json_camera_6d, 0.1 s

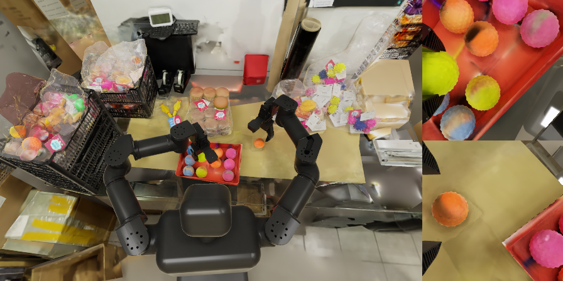R 277 -21 1271, 1 63 78, -69 -56 46, 82. L -52 85 1204, 1 49 87, -84 48 -26, 46. Camera 1198, -1 -49 -87
{"right": {"position": [0.277, -0.021, 1.271], "rotation": [-0.721, 0.543, -0.431, -0.693, -0.559, 0.455], "gripper": 0.082}, "left": {"position": [-0.052, 0.085, 1.204], "rotation": [0.543, 0.728, -0.419, -0.839, 0.478, -0.259], "gripper": 0.046}}

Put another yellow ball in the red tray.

{"right": {"position": [0.281, -0.023, 1.274], "rotation": [-0.731, 0.532, -0.427, -0.682, -0.570, 0.459], "gripper": 0.082}, "left": {"position": [-0.047, 0.082, 1.204], "rotation": [0.546, 0.728, -0.414, -0.837, 0.481, -0.259], "gripper": 0.001}}
